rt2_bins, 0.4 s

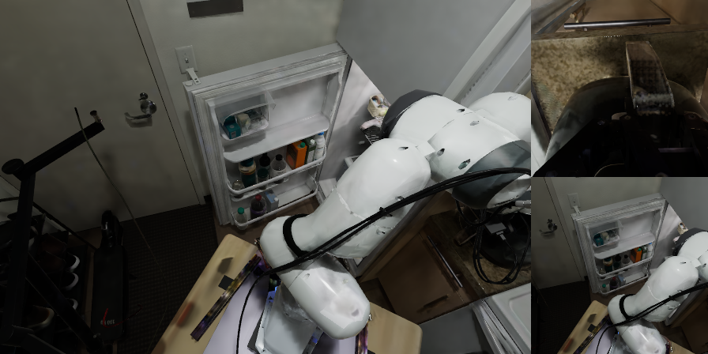R 482 -448 154, 13 -15 -98, 78 62 0, 33. Camera -197 1 950, 54 26 -80, 44 -90 0

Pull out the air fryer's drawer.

0 103 160 127 128 128 128 255
